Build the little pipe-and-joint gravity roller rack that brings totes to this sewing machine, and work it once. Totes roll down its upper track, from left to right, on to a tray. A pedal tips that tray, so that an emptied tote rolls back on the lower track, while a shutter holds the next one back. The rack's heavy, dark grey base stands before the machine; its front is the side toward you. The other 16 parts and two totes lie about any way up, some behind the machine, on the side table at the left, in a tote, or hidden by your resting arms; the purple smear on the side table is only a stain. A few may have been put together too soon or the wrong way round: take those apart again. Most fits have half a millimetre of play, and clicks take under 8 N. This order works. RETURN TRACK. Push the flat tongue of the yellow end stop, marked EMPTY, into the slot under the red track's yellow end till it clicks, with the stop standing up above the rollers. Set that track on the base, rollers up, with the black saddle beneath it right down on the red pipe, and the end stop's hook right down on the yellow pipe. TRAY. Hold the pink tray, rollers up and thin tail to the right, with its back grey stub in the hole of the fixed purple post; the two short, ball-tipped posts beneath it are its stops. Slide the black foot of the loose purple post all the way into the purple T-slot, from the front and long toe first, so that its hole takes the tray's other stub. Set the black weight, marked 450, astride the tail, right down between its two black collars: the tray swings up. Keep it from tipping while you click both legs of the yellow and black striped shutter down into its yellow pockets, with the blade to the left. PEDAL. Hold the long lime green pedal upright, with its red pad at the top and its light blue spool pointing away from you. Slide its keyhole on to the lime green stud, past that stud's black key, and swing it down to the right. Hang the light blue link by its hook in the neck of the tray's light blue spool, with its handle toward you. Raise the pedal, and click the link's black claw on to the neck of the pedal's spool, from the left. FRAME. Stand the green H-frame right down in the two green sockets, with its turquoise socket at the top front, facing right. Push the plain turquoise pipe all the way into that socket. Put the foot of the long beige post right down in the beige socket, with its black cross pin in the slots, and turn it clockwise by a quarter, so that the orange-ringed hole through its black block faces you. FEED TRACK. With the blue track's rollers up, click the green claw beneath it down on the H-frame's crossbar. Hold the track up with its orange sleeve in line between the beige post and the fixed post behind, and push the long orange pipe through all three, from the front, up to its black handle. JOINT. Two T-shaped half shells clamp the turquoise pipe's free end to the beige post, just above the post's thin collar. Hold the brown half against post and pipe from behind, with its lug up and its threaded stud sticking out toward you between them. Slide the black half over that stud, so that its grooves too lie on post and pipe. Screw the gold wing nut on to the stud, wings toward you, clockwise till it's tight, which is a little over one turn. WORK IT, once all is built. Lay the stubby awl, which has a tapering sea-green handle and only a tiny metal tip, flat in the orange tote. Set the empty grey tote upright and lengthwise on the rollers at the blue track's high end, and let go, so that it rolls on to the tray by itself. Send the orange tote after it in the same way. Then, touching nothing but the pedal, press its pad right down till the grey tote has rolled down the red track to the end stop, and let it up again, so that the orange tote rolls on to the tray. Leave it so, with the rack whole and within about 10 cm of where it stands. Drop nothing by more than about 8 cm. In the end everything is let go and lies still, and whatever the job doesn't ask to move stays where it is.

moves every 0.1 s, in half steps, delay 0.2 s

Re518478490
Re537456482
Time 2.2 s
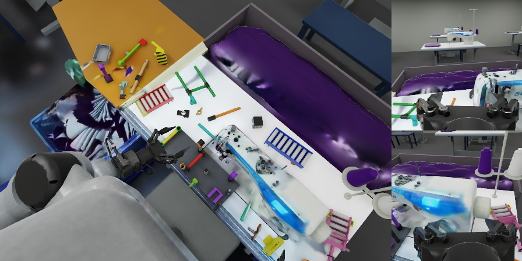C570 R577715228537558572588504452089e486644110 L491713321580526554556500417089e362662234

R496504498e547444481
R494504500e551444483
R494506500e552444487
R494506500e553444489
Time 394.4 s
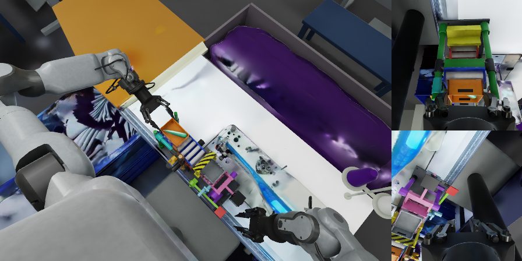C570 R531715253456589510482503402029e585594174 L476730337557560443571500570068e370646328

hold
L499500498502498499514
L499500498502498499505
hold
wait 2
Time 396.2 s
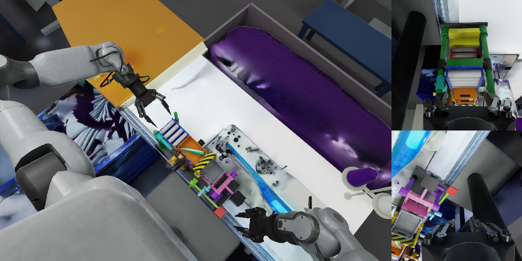C570 R531715253456589510482503402029e585595175 L472726341556560443571500570073e371636331

hold
R487550516509510498470 L480472520
R476598531517520496470 L460444539
R459620519516522500482 L449436554
R457620518516524500500 L438446548501500507500
R456622516514522501500 L461474525e495476491
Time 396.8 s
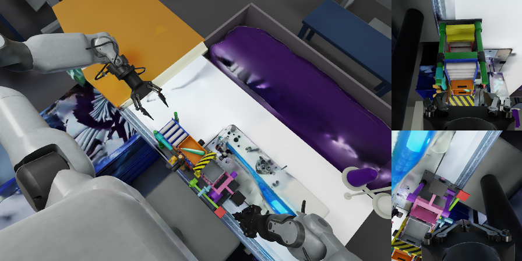C570 R529733262463588529468517407000e589605180 L466714348557559443571499570073e375619336

R453622516514520501500e523596576 L486494512e478516487
R468576506506512500500e513558555
R477532485
R494504500
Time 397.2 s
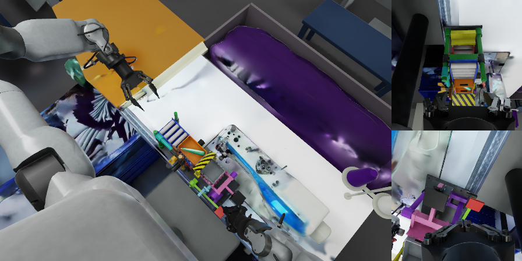C570 R523751265467586540458524413000e593617187 L462712351557560443571499570073e377613336

hold
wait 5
R503504500
R503508497
R503512497
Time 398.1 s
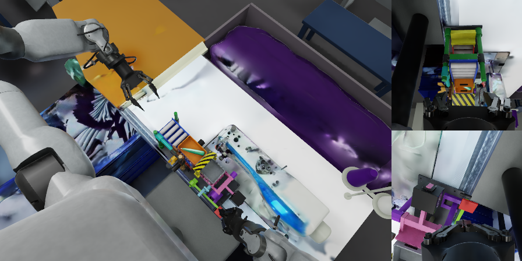C570 R523751265467586540458524413000e593619189 L462712351557560443571500570073e376613336

R502510496
R500510494e500492521
R500510494e500490524
R505512493
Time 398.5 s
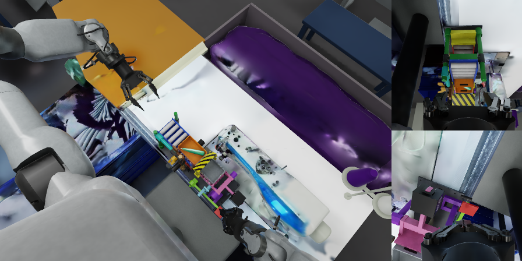C570 R523753264467585540457525413000e593620190 L462712351557560443571500570073e376613336

R505508496
R502510496
R500512494
R502514493e500496521
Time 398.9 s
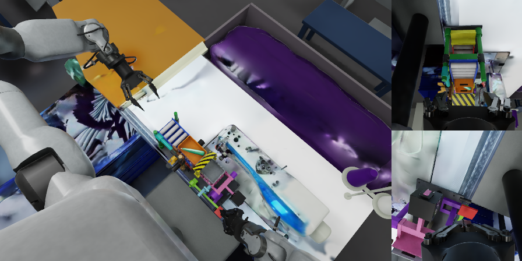C570 R524755264467585540458525413000e593619193 L462712351557560443571500570073e376613336

R502508496e500490524
R502508496
R503510497
R502514496
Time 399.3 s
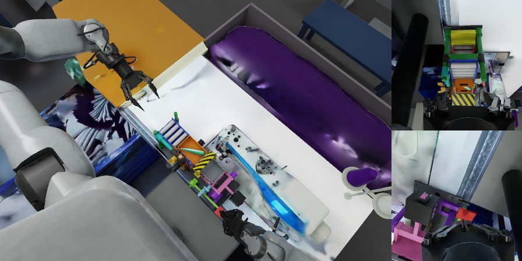C570 R524757264467585540458525413000e593619196 L462712351557560443571500570073e376613336

R500510494
R500510497e498496520
R502512496e498496523
R503514495
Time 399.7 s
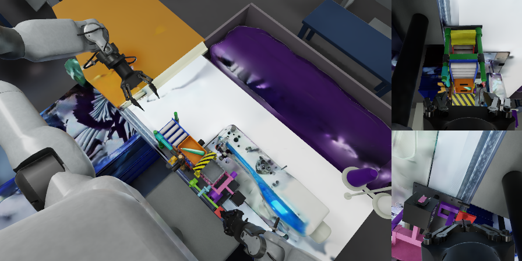C570 R524759263467585540457525413000e593620198 L462712351557560443571500570073e376613336

R502510496
R502510496
R502512496
R503514495
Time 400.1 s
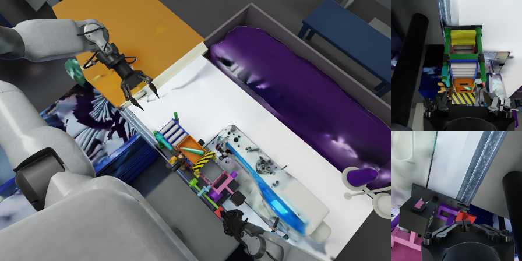C570 R524760263467585540458525413000e593620200 L462712351557560443571500570073e376613336

R502510496e498498520
R502512496e498498523
R502514496
R503514495
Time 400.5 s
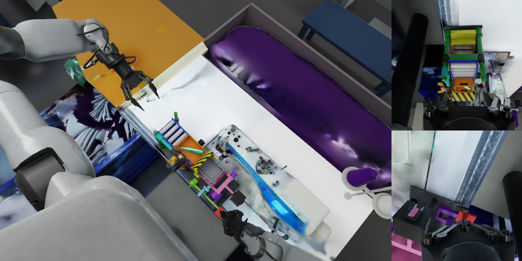C570 R524762263467585540458525413000e593621202 L462712351557560443571500570073e376613336

R500510494
R502510496
R502514496
R503516495
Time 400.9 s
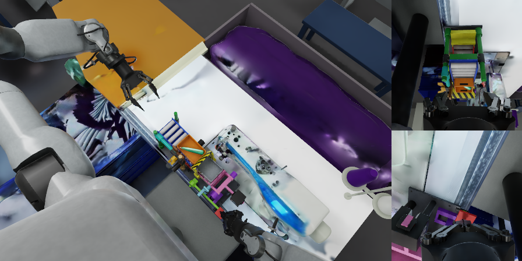C570 R525764263467585540458525413000e593622204 L462712351557560443571500570072e376613336

R502510496e497500518
R502510496e498500520
R502512496
R503514495
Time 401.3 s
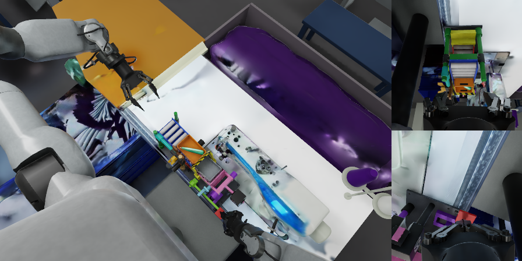C570 R525766263467585540458525413000e592623206 L462712351557560443571500570072e376613336

R500510494
R502512496
R502514496
R502516496
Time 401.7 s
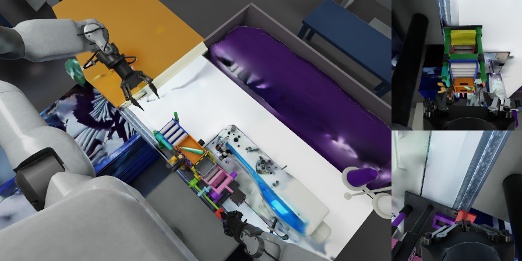C570 R525768263467585540458525413000e592624207 L462712351557560443571500570072e376613336

R500500500500500500500
R500500500
hold
R500504497
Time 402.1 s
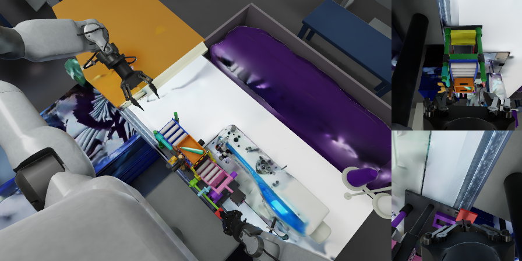C570 R525768264466585541458525413000e592625208 L462712351557560443571500570072e376613336

R502504496
R502504496
R502504496
R502504496
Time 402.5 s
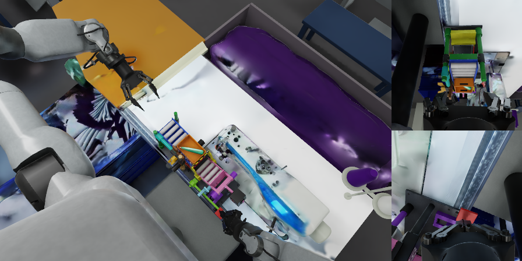C570 R524768264466585541458525413000e592625208 L462712351557560443571500570072e376613336

R502504496
R502504496
R500504494
R500504494
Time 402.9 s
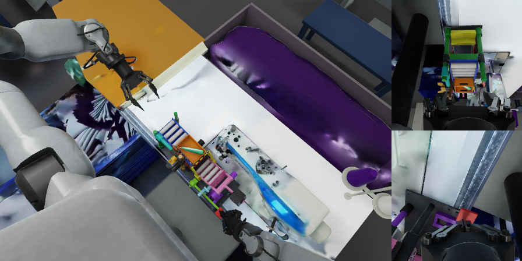C570 R524768264466585541458525413000e592625208 L462712351557560443571500570072e376613336

R500496494
R500488494
R502484493
R502484493
R502484493
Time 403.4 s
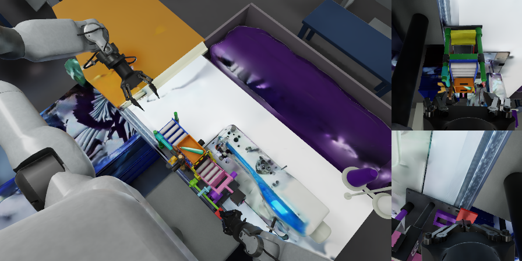C570 R524766264467585541458525413000e592623207 L462712351557560443571500570072e376613336

R500484494
R500484494
R502482493e498478501
R500482494497500500500e498476501
